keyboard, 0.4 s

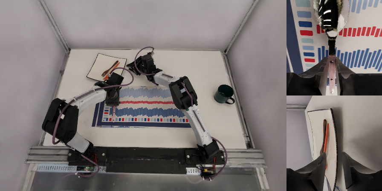R -93 894 726, -60 40 70, 45 88 -12, 28. L -172 895 449, -4 95 32, 100 3 3, 11. Camera 942, 0 87 49, 100 0 0

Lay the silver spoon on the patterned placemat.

R> w1 x1 L> f11 x11
